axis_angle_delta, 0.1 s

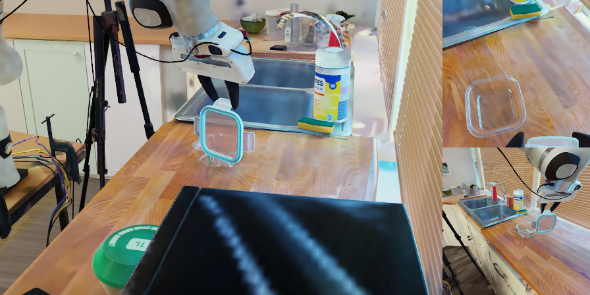R 696 -111 202, 20 36 -91, 87 -50 -1, 49. Camera 899 -1279 588, -17 91 -39, 98 18 -1

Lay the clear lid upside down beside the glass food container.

position: 0.2 -0.4 -1.4; rotation: 0.71 -0.62 -0.33 3.4; gripper: 4.2
